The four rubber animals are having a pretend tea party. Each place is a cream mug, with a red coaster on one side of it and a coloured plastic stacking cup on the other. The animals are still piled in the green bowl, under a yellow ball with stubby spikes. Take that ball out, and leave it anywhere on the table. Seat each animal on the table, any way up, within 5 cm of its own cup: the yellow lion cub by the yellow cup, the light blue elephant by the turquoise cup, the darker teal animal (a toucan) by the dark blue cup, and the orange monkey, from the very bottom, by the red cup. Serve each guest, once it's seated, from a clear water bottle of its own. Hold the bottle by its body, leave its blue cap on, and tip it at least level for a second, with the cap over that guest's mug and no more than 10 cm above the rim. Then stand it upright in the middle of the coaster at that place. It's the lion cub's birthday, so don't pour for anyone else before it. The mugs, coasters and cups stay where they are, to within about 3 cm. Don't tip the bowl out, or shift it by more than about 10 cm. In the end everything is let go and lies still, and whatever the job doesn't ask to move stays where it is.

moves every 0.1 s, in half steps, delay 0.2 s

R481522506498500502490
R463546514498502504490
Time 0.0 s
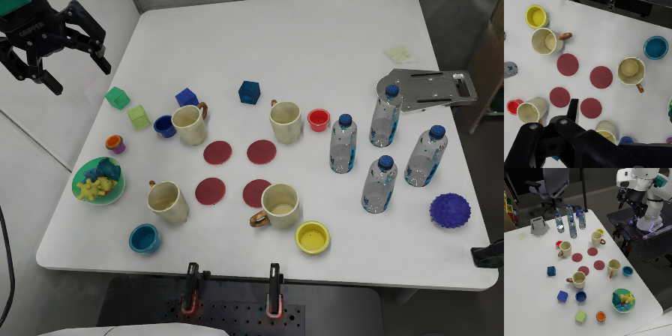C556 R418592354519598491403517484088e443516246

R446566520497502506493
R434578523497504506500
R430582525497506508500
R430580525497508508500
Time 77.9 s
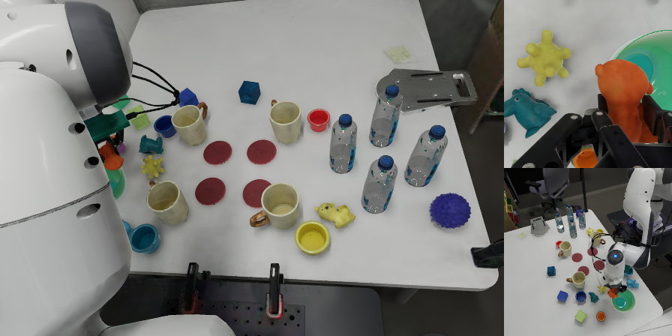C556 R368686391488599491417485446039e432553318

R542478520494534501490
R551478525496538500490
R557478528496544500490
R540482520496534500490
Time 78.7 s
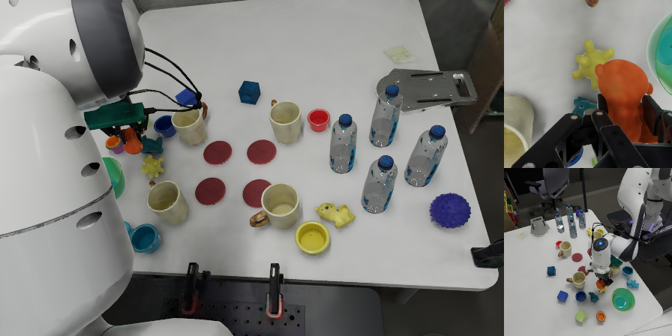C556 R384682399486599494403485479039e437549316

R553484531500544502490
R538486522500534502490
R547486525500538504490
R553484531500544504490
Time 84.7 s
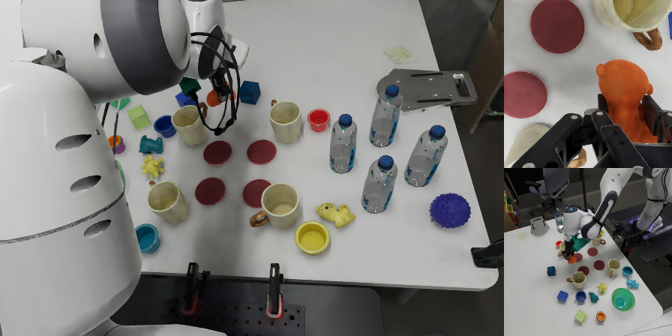C556 R449676427487597520463477590039e450548317

R552520541504538502490
R561522544506542501490
R569524545506548501490
R554522541506538501490
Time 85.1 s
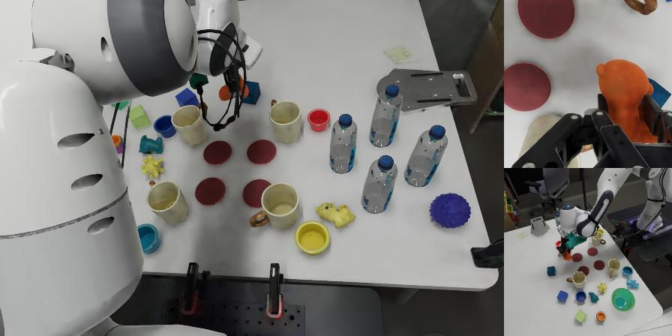C556 R459676430489597522481476595039e451550318

R563524544506542499490
R569526547508548501490
R555522543506538499490
R563526544508542499490
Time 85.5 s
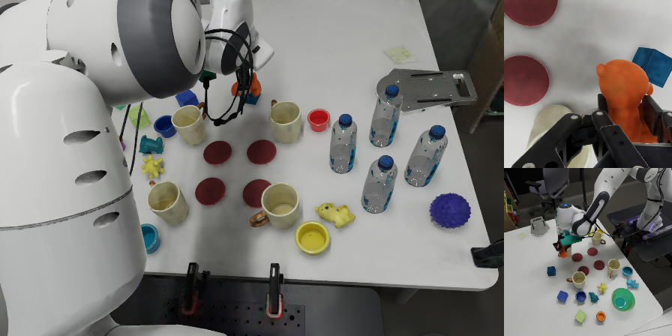C556 R468677433492597524500476597039e453553320

R569530545508548499490
R554526541508538499490
R563530542508542497490
R571534543508546497490
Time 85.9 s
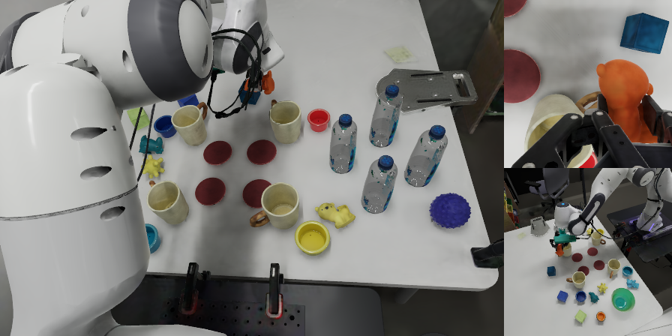C556 R478679436496596526520475595039e454557322

R556530538508538497490
R564536540510542497490
R571540541512546497490
R558534536510538497490
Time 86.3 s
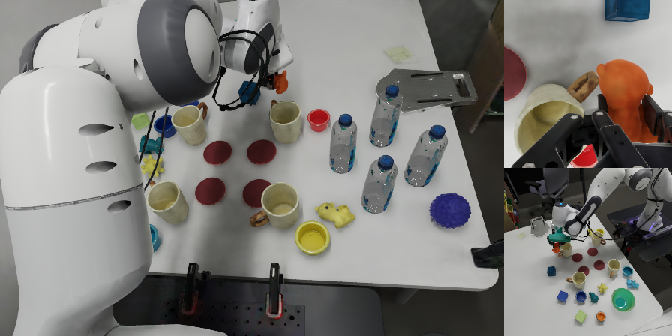C556 R487682439500596528538474589039e454561324

R564542536512540497490
R570546537514546497490
R560540534512538495490
R566546533514540495490
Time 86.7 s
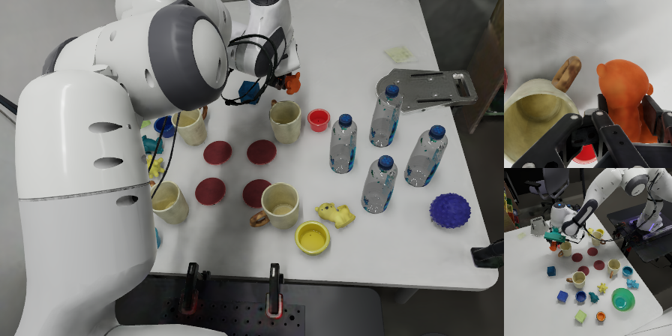C556 R497685441505595529555473579039e455567327

R570550535514544497490
R560544532514538497490
R566550531514540497490
R570556533516542496490
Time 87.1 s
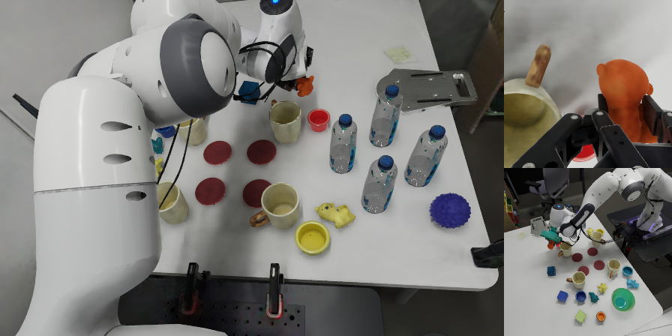C556 R506690443511595531569471566039e456574329

R562550532514538497490
R560554532514534497490
R556556532514532499490
R543560530514526499490
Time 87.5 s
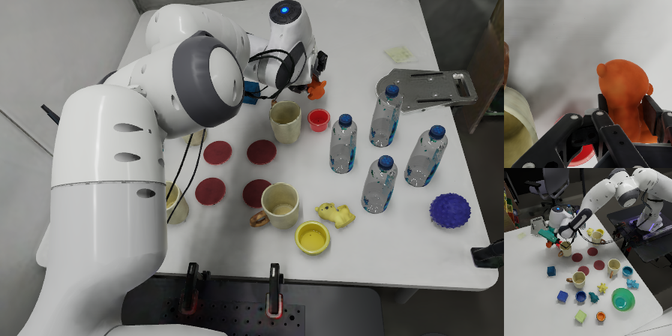C556 R514695444516594531579469553039e458581331

R531562527512518497490
R519562524510512497490
R510558523510508497490
R508546521508504497490
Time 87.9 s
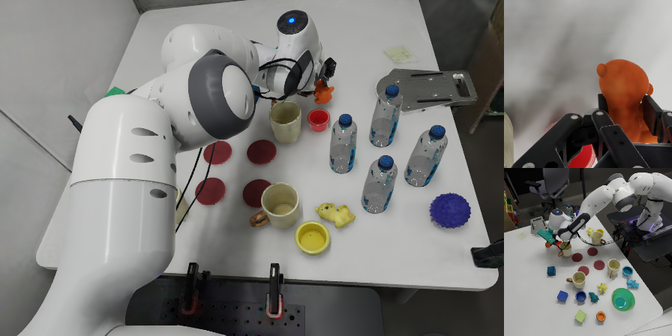C556 R521702445519593531585468542039e460591332

R508540521508504495490
R508534519508504497490
R508532517508504497490
R508532515508504497490
